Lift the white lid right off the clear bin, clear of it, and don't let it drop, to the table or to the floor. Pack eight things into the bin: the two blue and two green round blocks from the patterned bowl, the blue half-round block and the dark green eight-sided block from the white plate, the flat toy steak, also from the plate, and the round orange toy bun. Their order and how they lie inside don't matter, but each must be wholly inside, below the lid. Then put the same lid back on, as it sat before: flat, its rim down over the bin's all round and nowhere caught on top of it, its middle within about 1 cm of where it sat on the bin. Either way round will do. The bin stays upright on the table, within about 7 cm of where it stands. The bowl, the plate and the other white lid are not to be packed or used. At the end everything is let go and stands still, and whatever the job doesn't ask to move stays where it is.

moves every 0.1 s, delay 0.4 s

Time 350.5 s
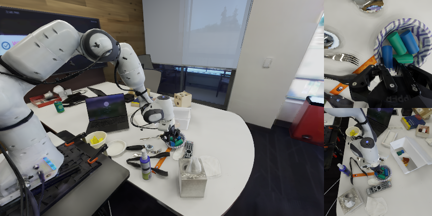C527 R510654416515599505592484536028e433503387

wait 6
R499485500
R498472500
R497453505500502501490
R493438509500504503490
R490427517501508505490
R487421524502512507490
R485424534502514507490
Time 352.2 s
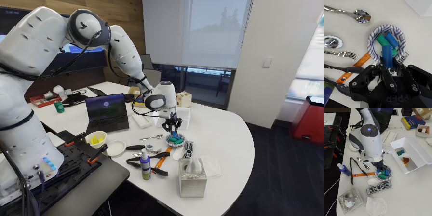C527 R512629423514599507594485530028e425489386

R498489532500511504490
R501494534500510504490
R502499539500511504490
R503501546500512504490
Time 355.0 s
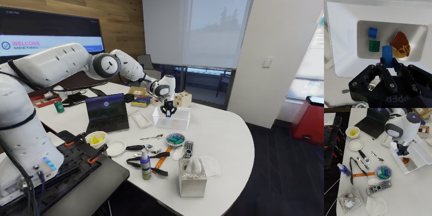C527 R506641481499599512599502487028e424526404

R502515506502504500490
R502513506502504500490
R502513506502504501490
R502513506502504501490
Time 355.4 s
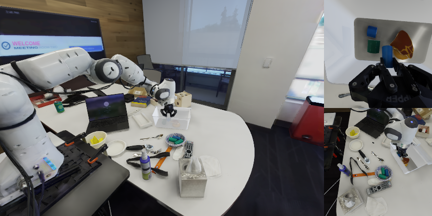C527 R507647480500599512599502487028e424531403

R502512505501504501490
R501510505501504501490
R501508505501504501490
R500506504501504501515
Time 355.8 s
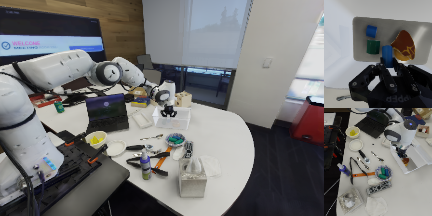C527 R507649481500599512599502487028e425534403

R500504504501504501515
R500504503501504501515
R500504503501504501509
R500504502500503501500
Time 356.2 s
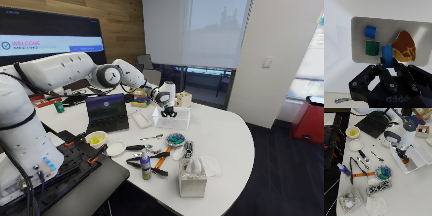C527 R507651481500599513599502487028e425536403

R500504501
R499502500
R499501500
hold
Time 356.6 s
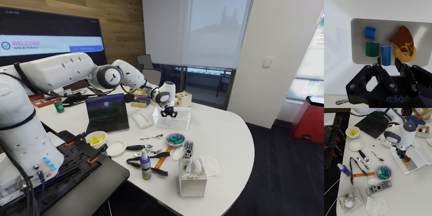C527 R507651482500599514599502485043e425537402

R500499499
R500499498
R500499498
hold
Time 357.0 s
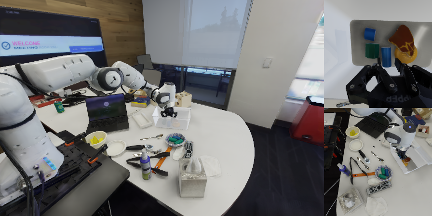C527 R507652482500599514599503484043e425539402

hold
hold
R499487499
R499474499
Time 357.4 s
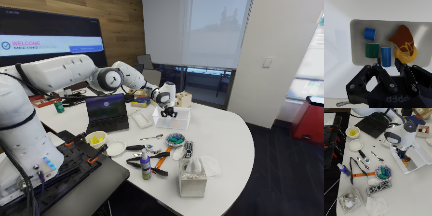C527 R507652482500599513599502484043e425538402

R499456499
R497442497
R495435488499498500527
R493433479498495500527
R492446464497491499524
R492458452496488499515
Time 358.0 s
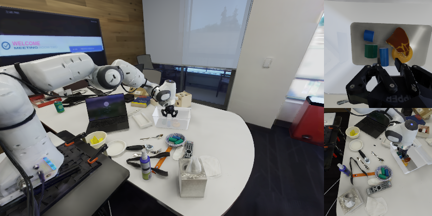C527 R509646483501599514599502484043e425535402

R493470447496488498506
R496480443496486497500
R498485441497484495500
R498489448498485495500
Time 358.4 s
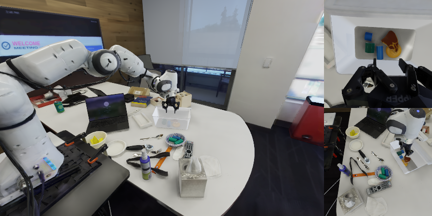C527 R511629481501599514599501487067e425519402

R498490447498485495500
R498491446498484495500
R500491444498483495500
R501492442498483495500
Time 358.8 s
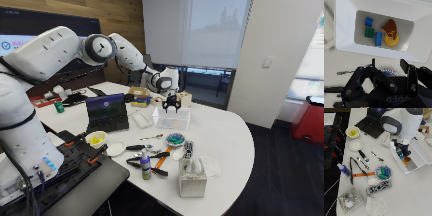C527 R512624466502599511600498501069e424506398

R501494441498483494500
R501495442499483494500
R499500444499482494500
R499504447499482495500
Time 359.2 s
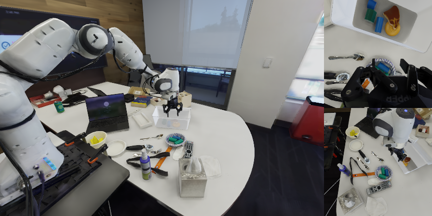C527 R514624454504600509599494514069e424499395

R498506452499483495500
R497502466500488496500
R496504473500489496500
R497505479500490497500
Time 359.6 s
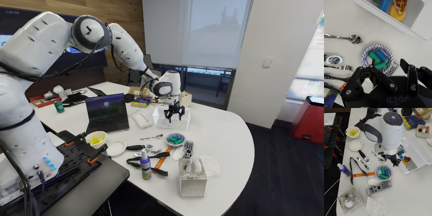C527 R517626437508599507595490531069e426494390

R497506480500491497500
R499506481500492497500
R500506482500493496500
R501505484500494496500
